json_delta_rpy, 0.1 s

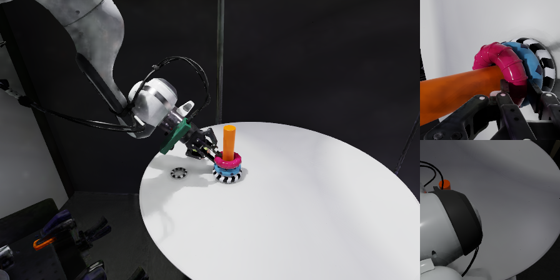R 654 -40 76, 44 -61 -66, -39 53 -75, 28. Camera 185 -493 500, 61 63 -48, 71 -70 -1

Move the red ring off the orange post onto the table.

{"arm": {"position": {"x": -0.3, "y": 0.0, "z": 1.6}, "grip": 0.00}}
